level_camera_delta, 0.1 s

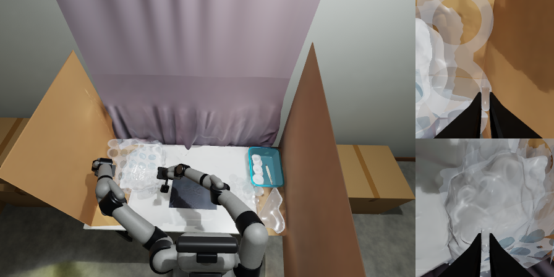R -267 1242 566, -60 77 22, -80 -59 -13, 8. L -573 1204 559, -35 91 23, -94 -33 -9, 8. Camera 1387, 2 83 56, 100 -2 0

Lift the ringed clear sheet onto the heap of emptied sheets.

R495508495500498503492 L502505503501501500492
